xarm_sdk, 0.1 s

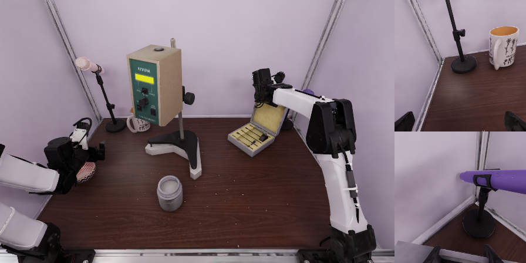R 606 -363 219, 70 -59 -41, -66 -75 -4, 44. L 379 423 142, 97 11 -22, 6 -98 -21, 94. Camera -166 -3 641, 77 0 -63, 0 -100 0
right.set_servo_cartesian([606.0, -362.6, 218.8, -174.0, -65.6, -46.5])
right.set_gripper_position(401)
left.set_servo_cartesian([378.8, 423.1, 141.6, -135.5, -72.4, -39.5])
left.set_gripper_position(850)

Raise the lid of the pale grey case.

right.set_servo_cartesian([618.2, -367.4, 215.2, -170.1, -63.3, -47.7])
right.set_gripper_position(385)
left.set_servo_cartesian([378.9, 423.1, 141.7, -135.5, -72.4, -39.6])
